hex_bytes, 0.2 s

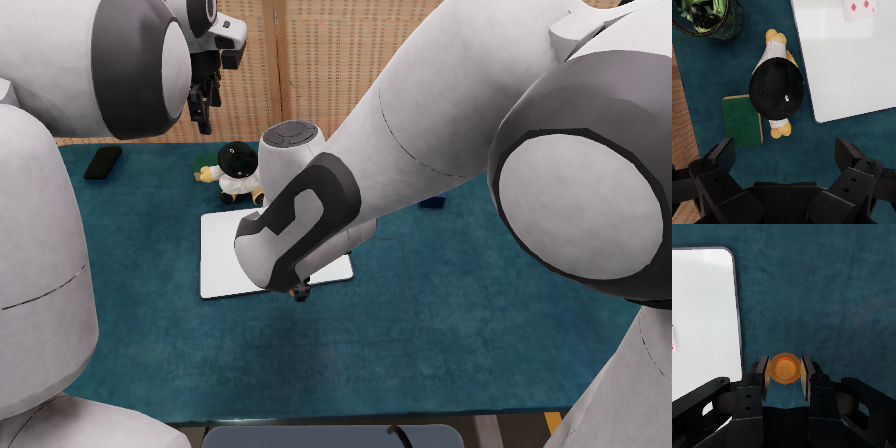R -47 681 468, 0 100 0, 16 0 -99, 26. L -231 548 771, 0 100 1, -4 1 -100, 85. Camera 769, 2 74 67, 100 -2 0

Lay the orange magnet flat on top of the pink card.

85F6977FA800800800E74800800800800800800000
